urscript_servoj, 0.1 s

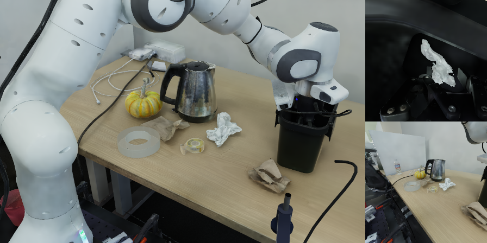R joints -22 37 -13 -93 11 130 23, 577 -380 44, 0 1 -100, 90 43 0, 53. Camera -353 -562 695, 71 45 -55, 53 -85 -1
servoj([-0.3840, 0.6501, -0.2322, -1.6252, 0.2006, 2.2754, 0.4081])
rq_move(100)

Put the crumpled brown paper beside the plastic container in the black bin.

servoj([-0.3846, 0.6550, -0.2320, -1.6192, 0.2012, 2.2756, 0.4087])
rq_move(95)
